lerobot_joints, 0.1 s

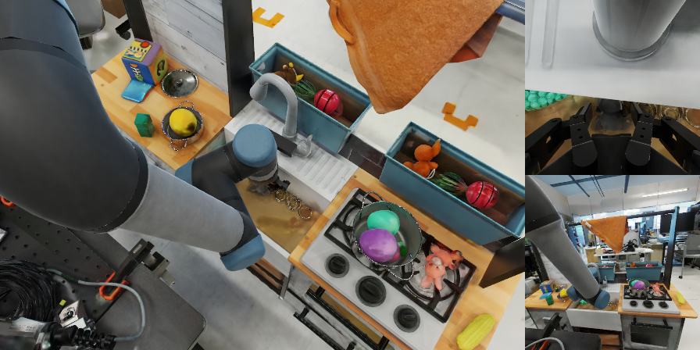R joints -205 -23 92 -168 -80 -32, 683 -126 -66, 22 10 -97, 13 -99 -7, 54. Camera 358 -390 772, 35 29 -89, 64 -77 0
{"j1.pos": -205.4, "j2.pos": -22.8, "j3.pos": 91.9, "j4.pos": -168.2, "j5.pos": -79.5, "j6.pos": -31.6, "grip.pos": 63}

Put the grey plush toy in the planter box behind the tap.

{"j1.pos": -205.3, "j2.pos": -22.3, "j3.pos": 91.5, "j4.pos": -168.4, "j5.pos": -79.4, "j6.pos": -31.5, "grip.pos": 58}
